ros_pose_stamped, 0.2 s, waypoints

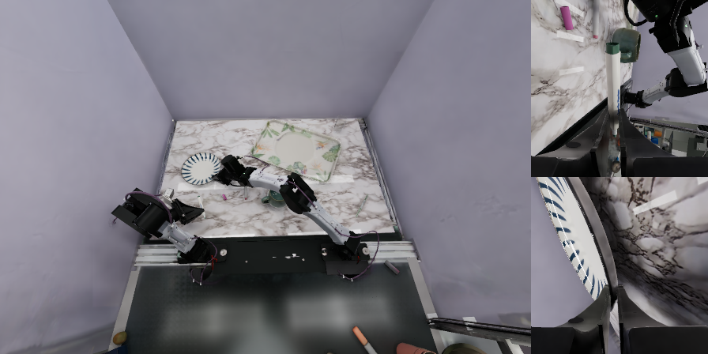R 369 283 25, 46 66 -59, -35 -48 -80, 7. L 161 310 110, 61 -76 -25, 10 -24 97, 11. Camera -160 42 959, 49 -1 -87, -2 -100 0
right_pose: {position: {x: 0.3694, y: 0.2828, z: 0.0247}, orientation: {x: -0.851, y: 0.272, z: -0.132, w: 0.431}}
right_gripper: {position: 0.0066}
left_pose: {position: {x: 0.1612, y: 0.3102, z: 0.1103}, orientation: {x: 0.755, y: 0.234, z: 0.225, w: 0.570}}
left_gripper: {position: 0.0112}

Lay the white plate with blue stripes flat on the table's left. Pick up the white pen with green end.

right_pose: {position: {x: 0.3779, y: 0.2782, z: 0.0146}, orientation: {x: -0.845, y: 0.285, z: -0.167, w: 0.421}}
right_gripper: {position: 0.0000}
left_pose: {position: {x: 0.1609, y: 0.3101, z: 0.1091}, orientation: {x: 0.757, y: 0.232, z: 0.223, w: 0.569}}
left_gripper: {position: 0.0000}
